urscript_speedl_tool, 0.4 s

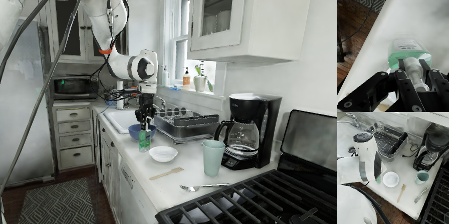R -101 266 861, -3 100 0, 52 2 85, 27. Camera 408, 1 22 98, 100 -4 0

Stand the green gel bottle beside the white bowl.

speedl(in_tool([-0.012, 0.000, 0.028, 0.01, 0.00, -0.01]), a=5)
rq_move(255)
